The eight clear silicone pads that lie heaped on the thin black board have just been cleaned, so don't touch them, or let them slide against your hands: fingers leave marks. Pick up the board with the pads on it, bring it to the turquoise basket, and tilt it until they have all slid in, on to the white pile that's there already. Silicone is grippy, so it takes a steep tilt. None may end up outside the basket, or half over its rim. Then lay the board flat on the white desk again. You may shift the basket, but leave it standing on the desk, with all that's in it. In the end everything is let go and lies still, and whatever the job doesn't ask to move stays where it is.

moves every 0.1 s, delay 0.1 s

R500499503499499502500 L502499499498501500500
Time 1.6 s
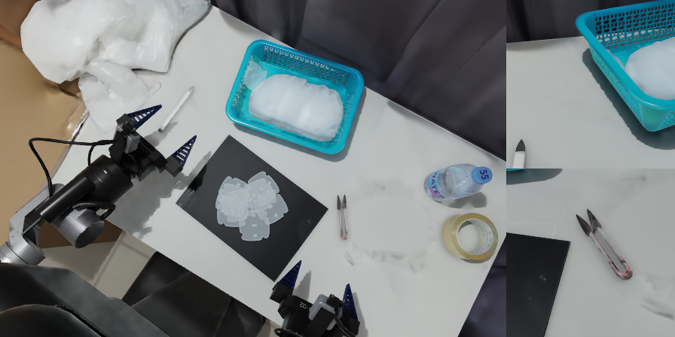C581 R534701228533556576591503458104e485640119 L457703308564526572575498434104e373655210

R499497505499499504500 L504497499496502501500
R500496513499498507500 L510496497491504501500
R498499517497496511500 L514497496486506501500
R499499526496494514500 L520498495481509502500
R499501531495494517500 L523500494477511503500
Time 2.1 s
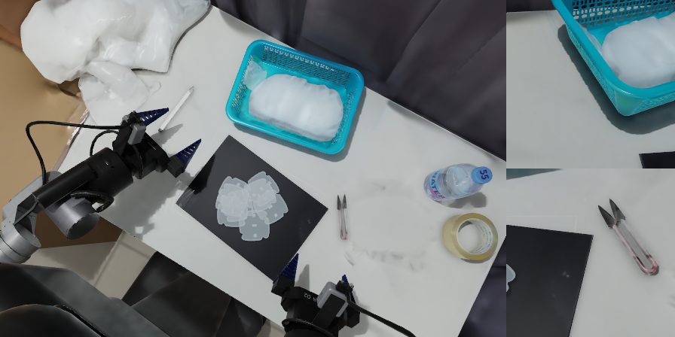C581 R531701235517565574591519462104e499646125 L462704305569544558569483430104e370655221

R500504534494493519500 L526499494476513503500
R500506534494493520500 L527501494475513504500
R502507535493493520500 L526503495475513504500
R501508535493493521500 L526505495475513504500
R501509535493494521500 L525508495474512505500
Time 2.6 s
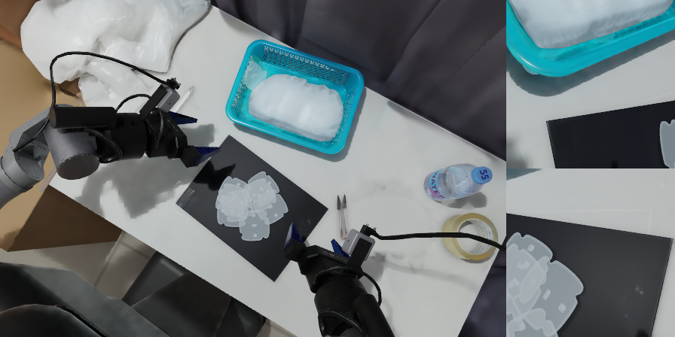C581 R528705252479573565581550470104e527656147 L476706299574566513554452431104e373655253

R500511533493494521500 L525508495473512505500
R498512532493494521500 L524509495474512504500
R498513531493494521500 L523510496476511504500
R498512526494495517500 L519510496479509504500
R499511521495497514500 L515509498483507503500
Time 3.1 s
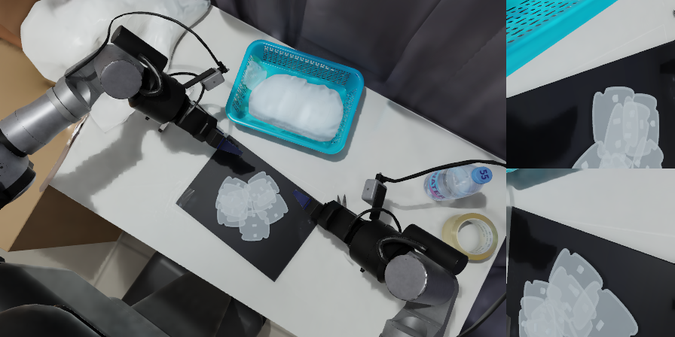C581 R527709266449567554564571471104e540656172 L487710295568566470546429447104e391653276

R499509513496498510500 L510509498489504502500
R499509508497499506500 L507508499493502502500
R499505503 L503504499496501501500
R499502501
hold
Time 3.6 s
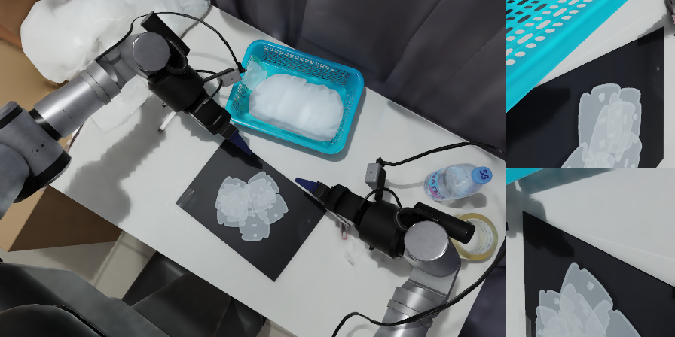C581 R527713272440563549555577469104e541654186 L491713295564563456545423456104e406651282

hold
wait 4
R500505500 L501506501501501501500
R500511501500499500500 L502511503
R502509502500498500500 L504509506502501503500
R503503503499497500500 L506506508503502504500
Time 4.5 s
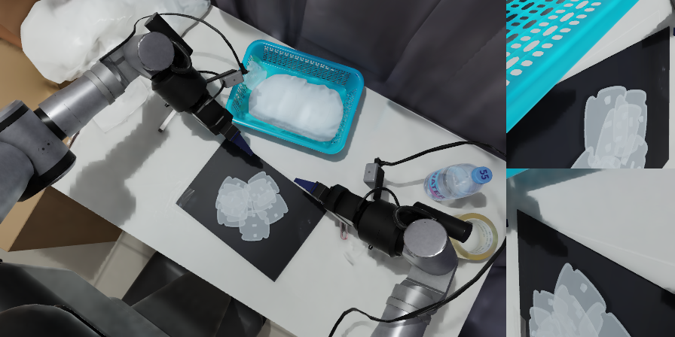C581 R527715272439563548556578471104e541653188 L492715295563564456545423454104e409650282

R503502504 L508504508503503503500
R502504504500498500500 L505506507502502503500
R502507501 L502508505
R501508501 L500509502
R500509500 L499510501
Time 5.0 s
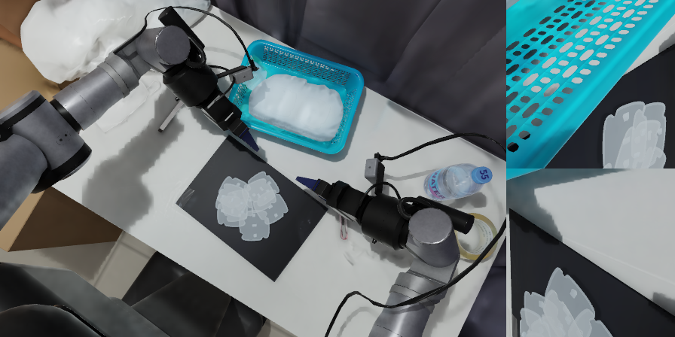C581 R528717273437563546557577472104e542651194 L494718298559568456547427450104e416647285

R500509500 L500510501
R500506498 L498506499500500499500
R499502496 L495501498499500498500
R497502492 L492500495497500497500
R496502490 L489500493496500497500
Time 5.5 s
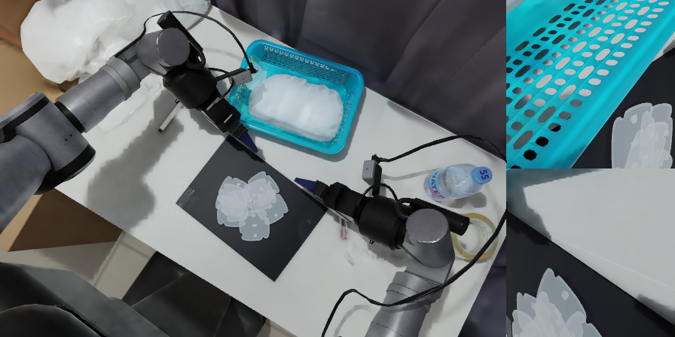C581 R527720272437562546557578473103e541651194 L494720298561565455544425451103e417648284

R495502487499499499500 L488501492
R494502485 L487502490
R493502485 L488502488
R493501485 L488502488
R493501484 L488502488500499500500
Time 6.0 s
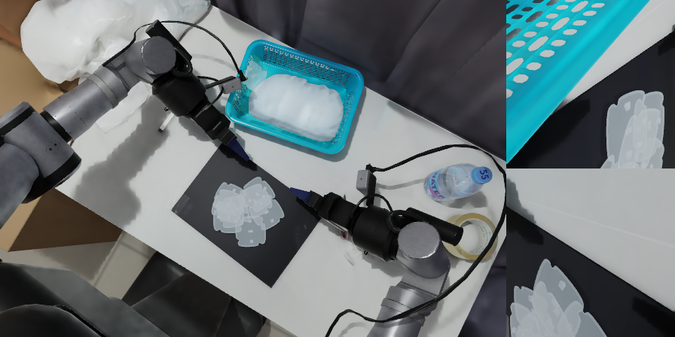C581 R524720266437563545557577473103e540655185 L488720292562562453543422453103e408652281

R494502485500499500500 L487502489
R494501485 L487502489
R493501484 L487502488
R494502485 L487502488500499501500
R494502485500499500500 L487502488
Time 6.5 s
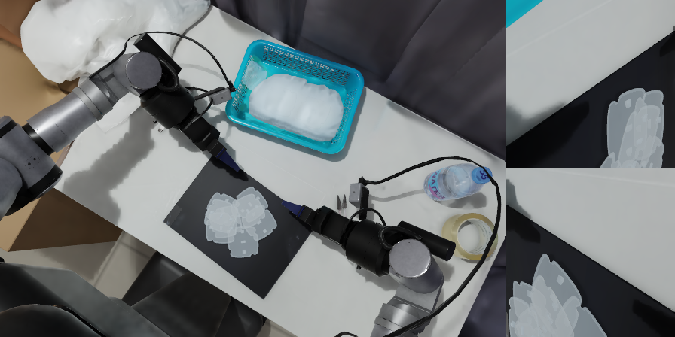C581 R520720260436563545557577474103e538657178 L484720287563562454543422454103e400655276

R494502485 L488502488
R493502484 L488502488
R493502484 L487502488
R494502484 L487502489500499501500
R494502484499499499500 L487502489
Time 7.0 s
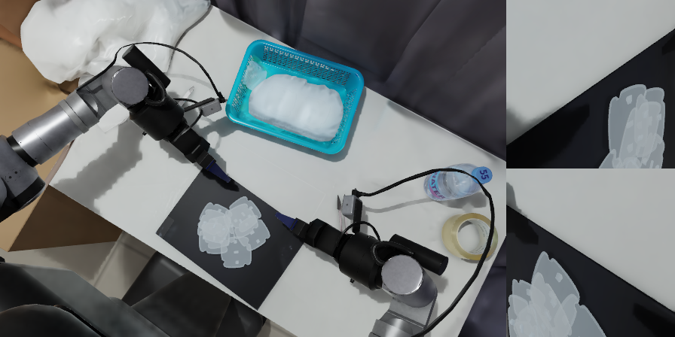C581 R517720253436562545558578475103e536659170 L478720280564562454543422455103e391656271

R494502484 L487502488
R493502484 L488502488501499501500
R493502484 L488502488
R495502487499499500500 L489502489
R496502489 L490502492
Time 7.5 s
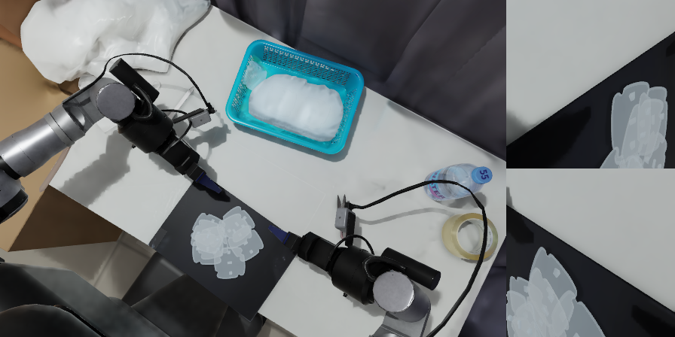C581 R514720247436563544558577475103e534659164 L474720275564562455544423454103e385657267

R497499492 L493499496
R499496495 L496496499
R500489495500502501500 L495491503503498500500
R499483494501504502500 L493488507505497500500
R495483486503507504500 L486485515512494499500
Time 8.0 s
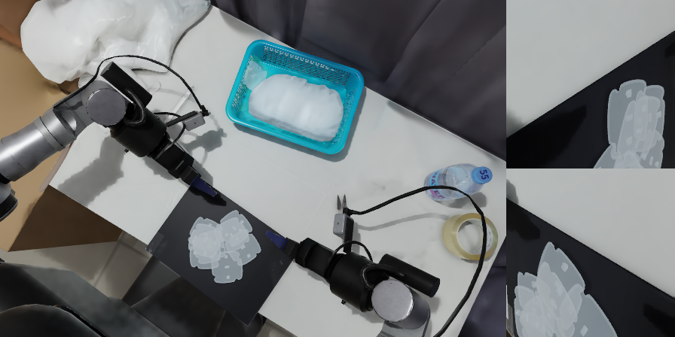C581 R512717244435562544557578474103e532659159 L471717274565564458545424454103e379656263

R491485480505511507500 L482482522519492497500
R486487469506516510500 L474478527525490496500
R483487463507519511500 L470475532529487496500
R481491457506520512500 L467475534530486496500
R481493456506520513500 L467476534530486495500
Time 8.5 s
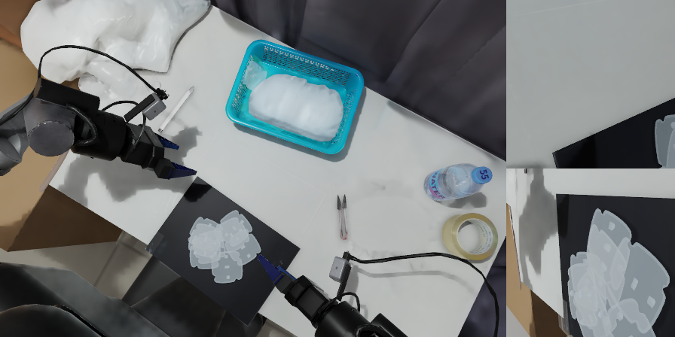C581 R505709231440545566536589472103e515656138 L460707289573569499552445435103e362649249

R481498455506520513500 L466479534531486495500
R482502454506521513500 L466481533531486496500
R481506452505521513500 L466484533529486496500
R481508452505520513500 L467485533529486495500
R483509459504517512500e480487494 L470493527524487496500
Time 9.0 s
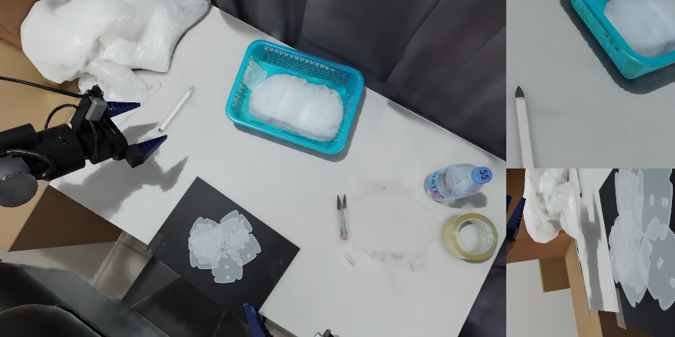C581 R494708208460522589505597478103e488648125 L443696308572546553566481427103e354642223

R486511465503514510500e492493496 L475499521519490497500
R488515475501508507500 L484503513512494499500
R493516485500505505500 L491507507507497500500e498500509
R498509495501503502500 L497504504504498500500
R500503498 L499502501
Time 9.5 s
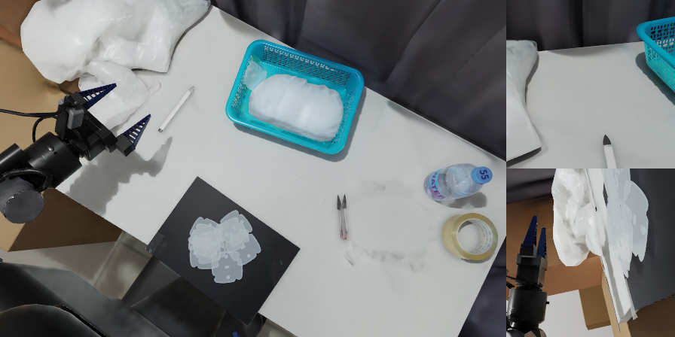C581 R489713195474513596489598484103e483646125 L434695317564526572575497434103e352639224

Le498498503
Le497497504
hold
hold
hold
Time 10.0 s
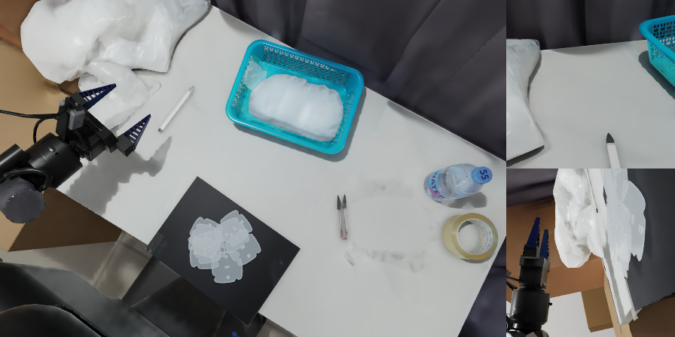C581 R489713195475512596488598484103e483647126 L434695317564526572575498434103e352639224

hold
hold
R500509502
R499518503
R497519511
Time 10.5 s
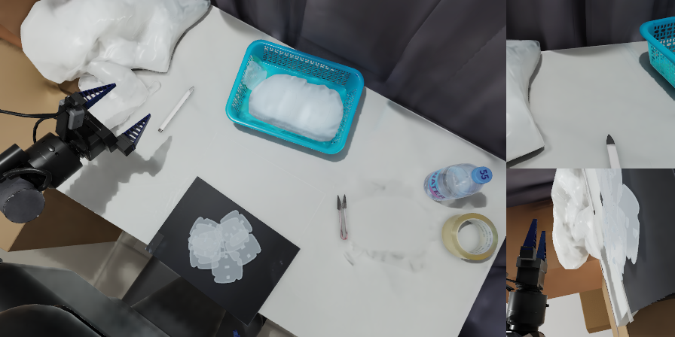C581 R489717195475513596489598484103e484649127 L434695317564526573576498434103e352639224

R494515519
R493508526
R492502528
R493499524e498499500
R494499519e502498497
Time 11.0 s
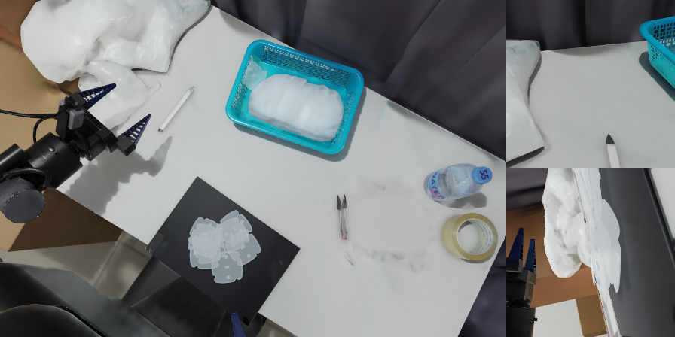C581 R487721206476513596488598484103e484653132 L434695317564526573575498434103e352639224

R495499509500499500460
R497498505500499500460
R499500502500500500460
R498500501500500500460
R498499501500500500460
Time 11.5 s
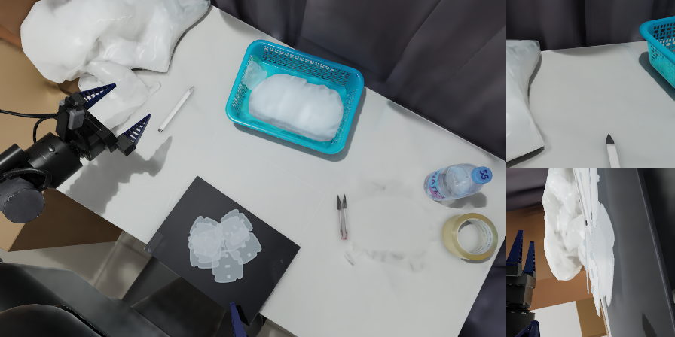C581 R486721209475513596489598484050e485652131 L434695317564526573575498434103e352639224

R498499501500500500460
R498499501500500501475
R498499501500500501493
hold
hold
